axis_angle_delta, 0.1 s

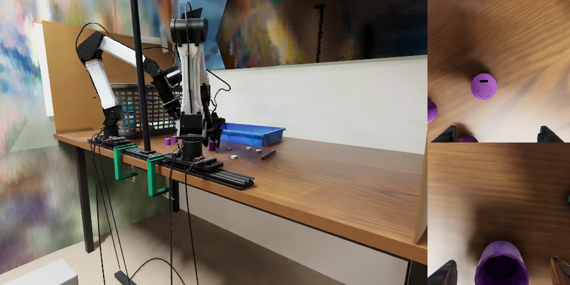R 248 -111 26, 41 4 -91, 10 -99 0, 53. L 223 67 123, 37 -23 -90, -55 -84 -1, 44. Camera -519 -792 242, 74 64 -20, 66 -75 0

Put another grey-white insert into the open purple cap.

right position: 0.1 0.0 0.4; rotation: 0.43 -0.62 -0.66 0.6; gripper: 5.4
left position: 0.0 0.0 0.0; rotation: 0.01 0.15 0.99 0.1; gripper: 4.4
